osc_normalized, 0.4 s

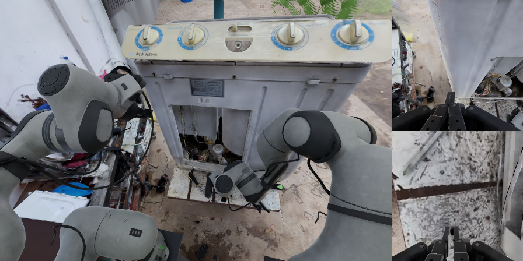R 360 -1 33, 33 1 -94, 94 0 33, 8. L 371 320 574, 58 0 -81, 1 -100 1, 0. Camera -33 -13 1003, 63 22 -75, 22 -97 -9

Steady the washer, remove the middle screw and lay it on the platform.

[0.000, 0.001, -0.016, 0.000, 0.000, 0.000, 1.00, 0.000, 0.000, 0.000, 0.000, 0.000, 0.000, 0.99]
